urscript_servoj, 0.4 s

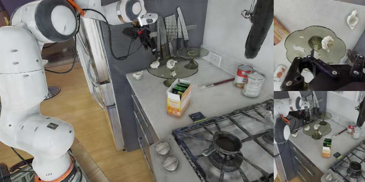R joints 30 16 -14 -91 -5 120 35, 676 180 223, 24 -8 -97, 28 96 -1, 84. Camera 38 -491 576, 50 67 -55, 75 -65 -10
servoj([0.5293, 0.2719, -0.2521, -1.5963, -0.0937, 2.0876, 0.6038])
rq_move(3)

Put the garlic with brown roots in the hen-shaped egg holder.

servoj([0.5051, 0.3369, -0.2487, -1.6544, -0.0590, 2.2258, 0.5042])
rq_move(15)
